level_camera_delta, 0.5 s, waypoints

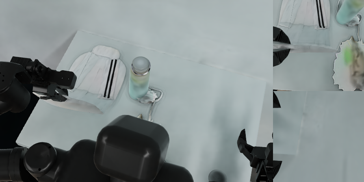R 411 1053 487, 7 25 96, 100 -2 -7, 94. L -260 1033 604, 25 96 15, -23 21 -95, 9. Camera 2011, 0 86 52, 100 0 0

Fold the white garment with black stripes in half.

L518444574503501499491
